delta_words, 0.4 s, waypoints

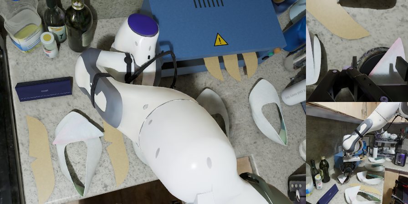R 54 861 299, -13 99 -9, -83 -6 55, 64. Camera 953, 21 94 28, 98 -22 0

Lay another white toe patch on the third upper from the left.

R left 48 down 14 away 26 tipnear 2 cw 11 tipright 3 open 1
